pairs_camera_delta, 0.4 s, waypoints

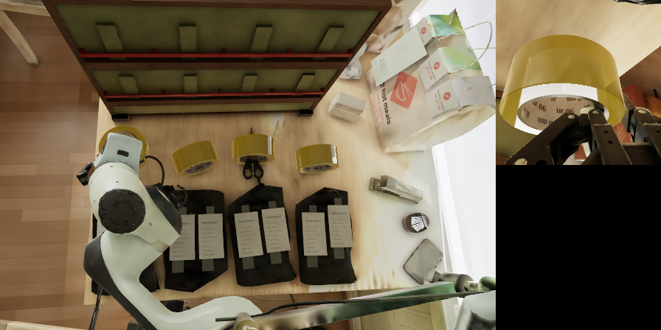R -332 -20 830, -42 -27 87, -83 50 -25, 23. Camera 899, 13 -26 -96

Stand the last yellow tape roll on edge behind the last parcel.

position x=-8 y=-6 z=-27 rotation rx=-10.0 ry=-14.0 rz=+16.6 grip=-16
